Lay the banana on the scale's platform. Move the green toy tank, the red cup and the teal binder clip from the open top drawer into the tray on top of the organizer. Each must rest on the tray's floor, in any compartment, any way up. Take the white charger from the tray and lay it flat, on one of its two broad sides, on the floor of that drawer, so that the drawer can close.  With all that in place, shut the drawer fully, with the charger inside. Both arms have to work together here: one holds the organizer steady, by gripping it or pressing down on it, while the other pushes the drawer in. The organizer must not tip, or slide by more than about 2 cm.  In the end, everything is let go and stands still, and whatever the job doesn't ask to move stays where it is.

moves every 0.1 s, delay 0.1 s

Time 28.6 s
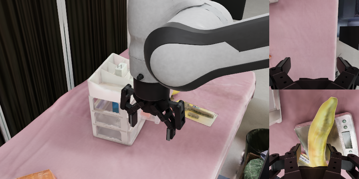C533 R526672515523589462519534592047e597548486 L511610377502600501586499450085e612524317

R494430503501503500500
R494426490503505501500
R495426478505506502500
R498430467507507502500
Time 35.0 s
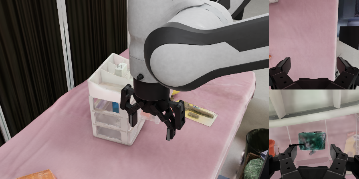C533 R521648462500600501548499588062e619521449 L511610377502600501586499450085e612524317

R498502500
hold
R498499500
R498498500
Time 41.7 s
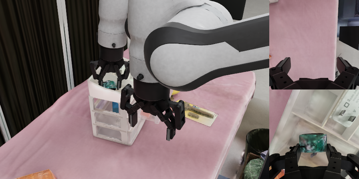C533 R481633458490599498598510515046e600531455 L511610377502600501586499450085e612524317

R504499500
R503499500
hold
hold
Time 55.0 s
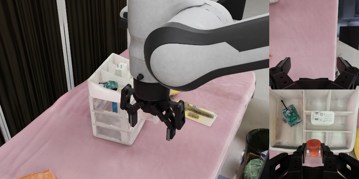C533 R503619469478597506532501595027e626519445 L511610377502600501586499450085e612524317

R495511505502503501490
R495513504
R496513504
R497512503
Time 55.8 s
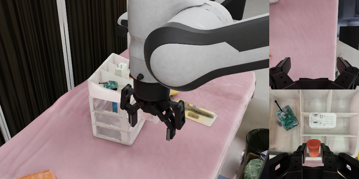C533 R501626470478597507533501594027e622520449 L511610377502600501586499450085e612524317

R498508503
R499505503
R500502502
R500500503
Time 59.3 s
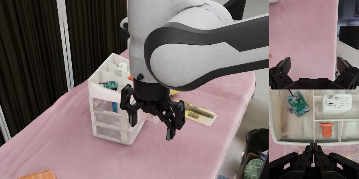C533 R506626460484599502536504593002e625519445 L511610377502600501586499450085e612524317

R519511473494497493500
R516509476495497494500
R514507479495497495499
R514506479495497495499
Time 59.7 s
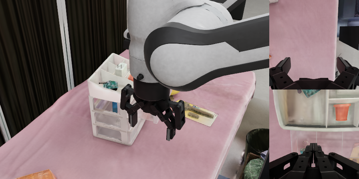C533 R512630452490599497536506593001e626519443 L511610377502600501586499450085e612524317

R513506479495497495499
R512504482496497496499
R510503484496497496499
R508502488497497497499
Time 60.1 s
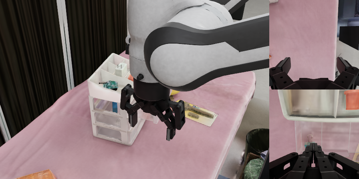C533 R515632448493600494536508593001e626519443 L511610377502600501586499450085e612524317

R507501489497497497499
R507501489497497497499
R507502488497498497499
R508502487497498497499
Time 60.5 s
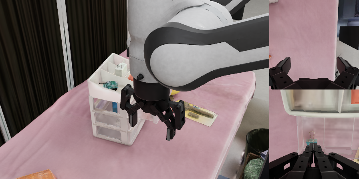C533 R516633446495600493535509593001e626519443 L511610377502600501586499450085e612524317

R506501489497498498499
R505500491498498498499
R504499493498498498499
R503498494498498498499
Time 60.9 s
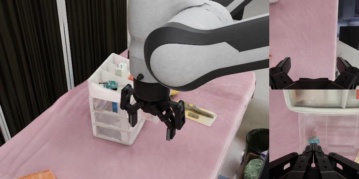C533 R517634444495600492535509593001e626519442 L511610377502600501586499450085e612524317

R503498494498498498499
R503498494498498498499
R502498495498498499499
R500498497
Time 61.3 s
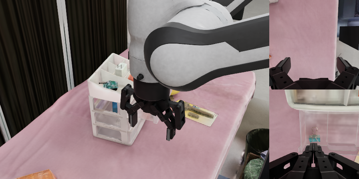C533 R518634443497600491535510593001e626519442 L511610377502600501586499450085e612524317

hold
hold
R499500502
R498500502
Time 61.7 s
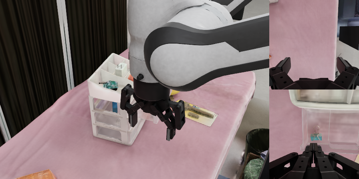C533 R518633442497599490534510594001e627518442 L511610377502600501586499450085e612524317

R498500501
hold
hold
hold
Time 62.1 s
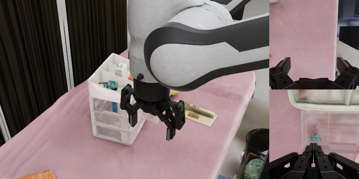C533 R518633443497599490534510594001e627519442 L511610377502600501586499450085e612524317

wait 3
R496509500496500501499
R492516500491500503499
R492523500491500503499
R492526503493500503499
R494525503496500503499
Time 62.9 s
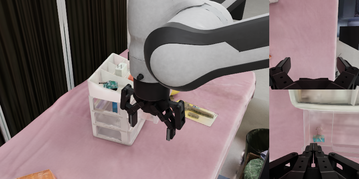C533 R517636442496598483534517593001e625519444 L511610377502600501586499450085e612524317

R496522502498500503499
R497515501
R499513502
R500512502
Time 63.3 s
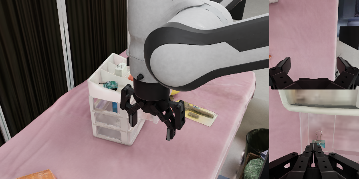C533 R516641442496598480533521592001e621520447 L511610377502600501586499450085e612524317

R500513502
R501514502
R501514502
R500511502
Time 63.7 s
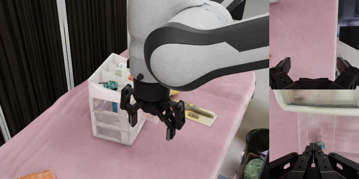C533 R516643442495598479534521592001e620521447 L511610377502600501586499450085e612524317

R500509502
R500506502
R500505502
R500505502
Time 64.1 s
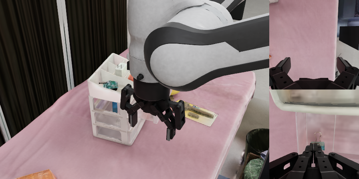C533 R516644442495598479534521592001e619521448 L511610377502600501586499450085e612524317

R500505502
R501505502
R501503501
hold
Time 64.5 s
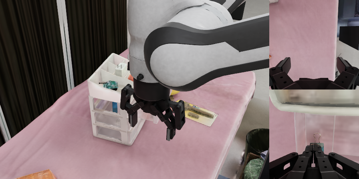C533 R516645442494598480533521592001e619521448 L511610377502600501586499450085e612524317

hold
hold
hold
R501501500
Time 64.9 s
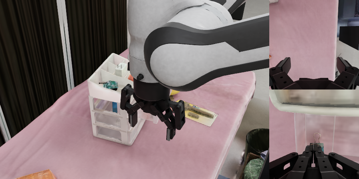C533 R516646442493598480533521592001e619521448 L511610377502600501586499450085e612524317

R501502500
R501502501
R501502500
R502502500
R502502500
R503502505
R505502510
R507502515
R509502520
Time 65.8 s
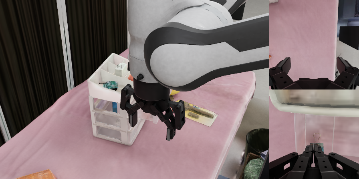C533 R515646443493598481533521592001e619521448 L511610377502600501586499450085e612524317

R510502522
R511502522
R510502516
R509502511
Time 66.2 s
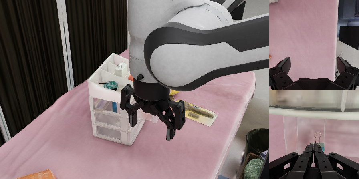C533 R516646448492598481532520592001e620521448 L511610377502600501586499450085e612524317

R508502506
R507502504
R507502504
R507502504
R507502504
R507502504
R506496501
R505490499499502498499
R504484501499503498540
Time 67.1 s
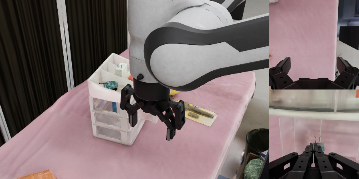C533 R517646449492598482532520593001e620520448 L511610377502600501586499450085e612524317

R503479502500505498540
R503480502500505498537
R502482502500504498528
R502486501500503498520
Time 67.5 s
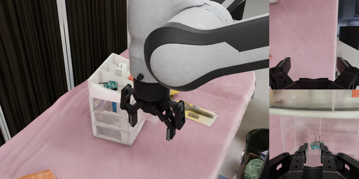C533 R517643449493598483534519592027e621520447 L511610377502600501586499450085e612524317

R502489501499503498511
R501490501499503498500
R501491501499503498500
R500491501
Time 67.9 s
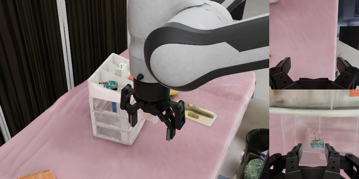C533 R518642450493598483535519592042e622520446 L511610377502600501586499450085e612524317

R499492500
R498495499
R498498498
R499500497
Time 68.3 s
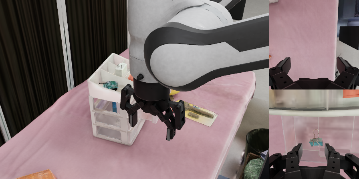C533 R518640450494598483536518591042e624519446 L511610377502600501586499450085e612524317

R499502498
R500502498
R500502499
hold
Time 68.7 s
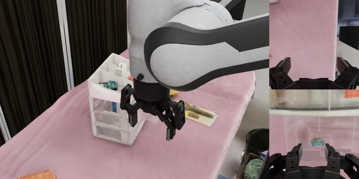C533 R518640450494598483537519591042e624519446 L511610377502600501586499450085e612524317

hold
hold
hold
hold
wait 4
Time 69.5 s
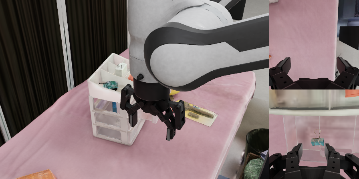C533 R518640450494598482537519591042e623519446 L511610377502600501586499450085e612524317

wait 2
R499506501502497500500
R498511502504495500500
R498515502505494499500
R497513502504495500500
R496512502504496500500
